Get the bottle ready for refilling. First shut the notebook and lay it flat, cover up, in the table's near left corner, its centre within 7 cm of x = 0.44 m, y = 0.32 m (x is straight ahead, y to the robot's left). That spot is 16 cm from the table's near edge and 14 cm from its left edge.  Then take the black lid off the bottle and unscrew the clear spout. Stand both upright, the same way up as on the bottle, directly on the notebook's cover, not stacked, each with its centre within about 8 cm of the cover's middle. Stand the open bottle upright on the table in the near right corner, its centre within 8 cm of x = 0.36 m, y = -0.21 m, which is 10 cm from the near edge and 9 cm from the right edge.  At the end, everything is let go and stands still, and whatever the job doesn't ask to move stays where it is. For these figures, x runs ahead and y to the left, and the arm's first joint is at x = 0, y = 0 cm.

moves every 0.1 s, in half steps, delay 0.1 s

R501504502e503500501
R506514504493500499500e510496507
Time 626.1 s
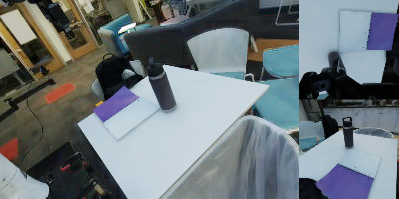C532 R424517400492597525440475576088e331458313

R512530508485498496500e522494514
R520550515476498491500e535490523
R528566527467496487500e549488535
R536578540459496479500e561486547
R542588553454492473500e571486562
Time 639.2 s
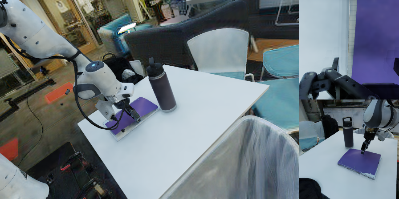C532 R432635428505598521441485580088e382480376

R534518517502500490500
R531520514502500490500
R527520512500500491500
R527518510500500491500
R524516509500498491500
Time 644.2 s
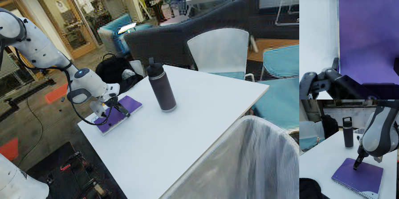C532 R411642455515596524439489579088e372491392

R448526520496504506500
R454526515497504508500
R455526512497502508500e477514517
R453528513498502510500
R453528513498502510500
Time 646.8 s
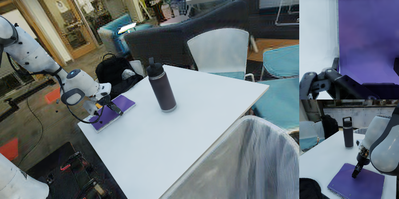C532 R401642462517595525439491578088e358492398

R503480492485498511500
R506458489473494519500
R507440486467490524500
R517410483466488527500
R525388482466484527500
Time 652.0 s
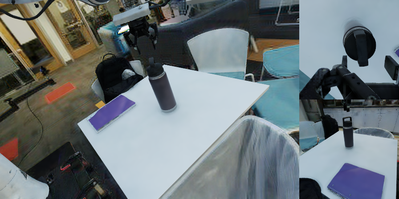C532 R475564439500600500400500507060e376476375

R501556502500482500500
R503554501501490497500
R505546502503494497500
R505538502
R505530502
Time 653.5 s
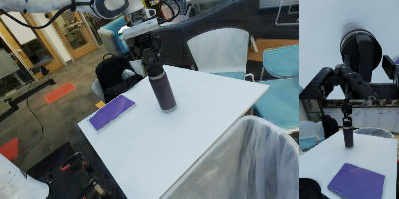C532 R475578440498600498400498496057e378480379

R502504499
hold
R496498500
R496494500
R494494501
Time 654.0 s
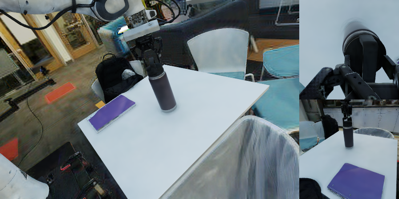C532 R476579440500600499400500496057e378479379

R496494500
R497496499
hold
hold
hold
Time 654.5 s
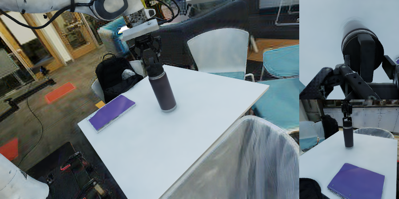C532 R475578440499600500400499496057e378479378

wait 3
R500500500498498501460
R500500500498498501460
R500500500498498501460
R500500500498500501460
R502500499498500501468
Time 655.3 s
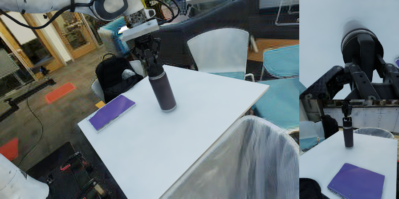C532 R475578440499600500400499496027e378479378

R502500499498500501478
R502500499498500501480
R502500499498500501480
R502500499498500501480
hold
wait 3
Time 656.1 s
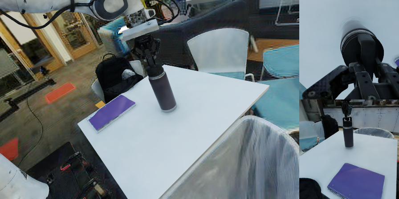C532 R475578440499600500400499495021e378479378

R504488498
R504474498
R504434498
R504400498
R503366497
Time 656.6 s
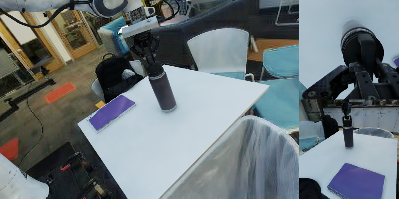C532 R475575440498600499400498494021e378478378

R500346496
R497338495
R497338495501506497490
R499388494501506497490
R502438495501506497490
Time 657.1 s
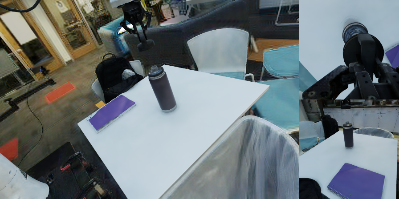C532 R475547441498600500400498493021e377475374

R502480495499506498490
R502500495497506499490
R502502495497506499490
R503502497499506498490
hold
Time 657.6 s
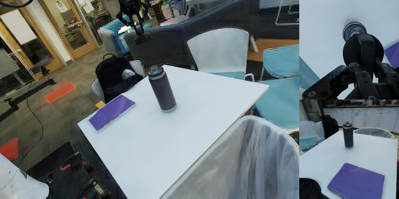C532 R475542440499600500400499494021e377474373

hold
hold
hold
hold
R499504503e497498499
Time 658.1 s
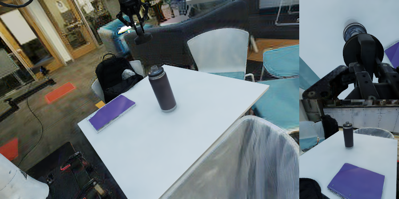C532 R475542440499600499400499496021e377474373

R492520512499504498490e496498502
R482544524499510498490e494500505
R468574541499516498490e489502510
R451602556499520498490e484502514
R433626564497524497490e480504518
R414644571496528495490e476504520
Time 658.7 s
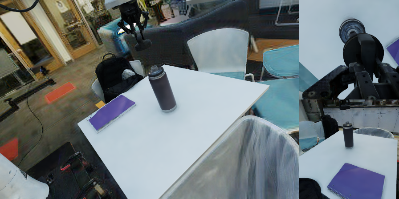C532 R471552445499600498400499505021e376475374

R392656572496530495490e472502520
R373662568497532495490e469500519
R354666561499534494490e466498518
R337664552499534494490e466498516
R323660540502532495490e465496514
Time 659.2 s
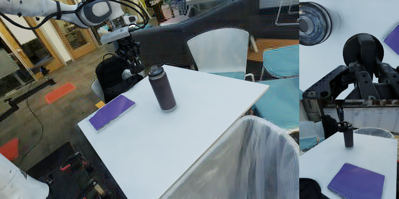C532 R449583460501600495403502525021e371477380

R310654528503530497490e464496512
R304644514505528496490e465496510
R303630499505528497490e466494507
R306616486506526499490e468494506
R316598475507524501490e469494504
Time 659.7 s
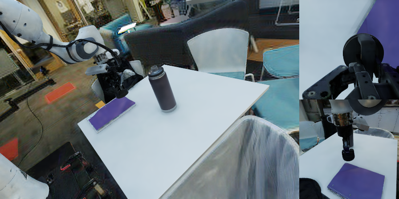C532 R412612467502600495409504542021e365478384

R333582467507520501490e470494503
R353566463505518502490e474494501
R377552462505516502490e479494499
R405536467505512502490e486494498
R440522475504508500490e489494496
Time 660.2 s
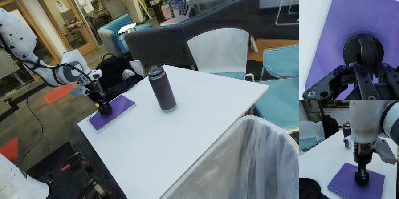C532 R381627463500600498415501552021e360478386

R472510482502506499490e496494495
R492502488
R500498491
R501496493
R501496493
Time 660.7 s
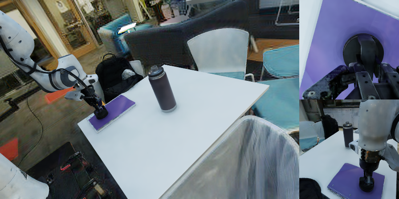C532 R375630461500600499416500555021e359478386

R501496493
R501496493
R500494496
R501494497
R501496497
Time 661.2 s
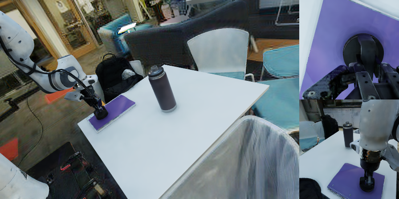C532 R375630461500600499417500555021e359478386

hold
hold
hold
hold
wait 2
R501500502500500500540
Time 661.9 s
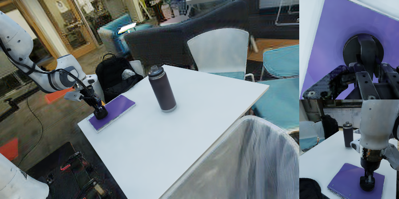C532 R375629460500600499417500555020e359477385

R501500502500500500540
R501500502500500500539
R501500502500500500529
R501500502500500500519
R501500502500500500510
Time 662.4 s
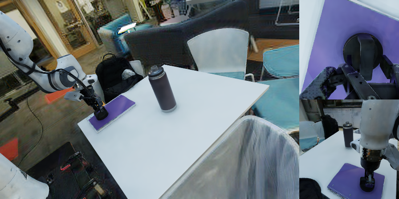C532 R375629460500600499417500555055e359477385

hold
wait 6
R501476502
R501450502
R500454500
R497464493
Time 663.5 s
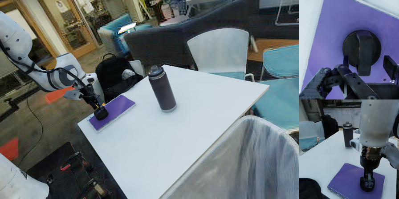C532 R376626462500600501417500555060e359476384

R495482485
R493496481
R493502479495500503500
R493502481495500503500
R495500485
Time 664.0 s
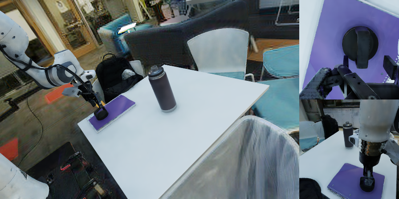C532 R376623462500600501417500555060e358475382

R496496491
R496496495
R497496499
hold
hold
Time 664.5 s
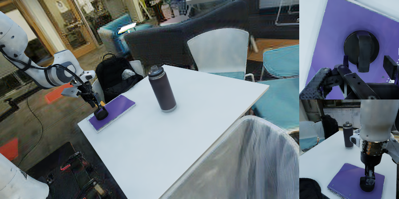C532 R375623460500600500417500555060e359474381

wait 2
R521492508500502500500e506502499
R582466526500514500500e526502495
R671424542500530500500e554502484
R770376545500546500500e581502471
R724396537502538499500e567504478
R767370511502544499500e575506472
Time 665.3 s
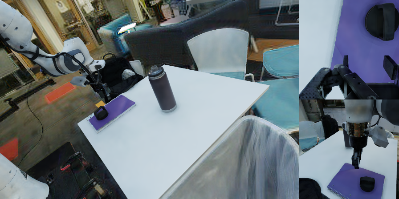C532 R400612463500600499426500568060e365473377

R793348470500548500500e581510465
R720384475499536503500e562512478
R747360438501542502500e569514468
R738356409501542502500e567514464
R670396434501530502500e552516478
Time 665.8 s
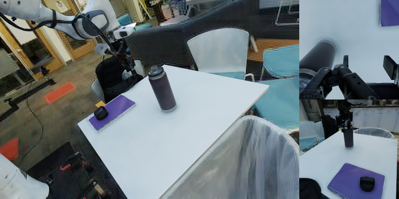C532 R449584453500600499449501586060e378472368

R653400427501528502500e547516478
R604432449501520502500e535516490
R563462479501512502500e527516501
R532488503
R512506516
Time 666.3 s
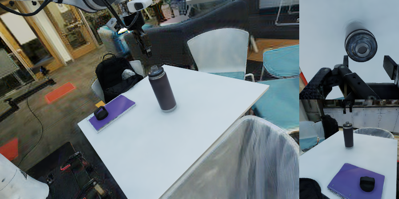C532 R474566438500600500465500594060e384472362

R506512522
R507514519
R508514518
R509512515
R509510514
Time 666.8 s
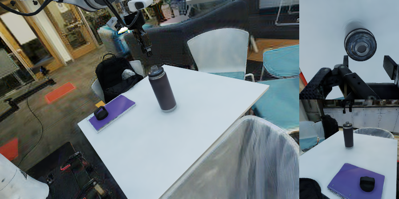C532 R474566439500600500465500594060e385473362

R506504508
R504500505
hold
R500496496
R500498496
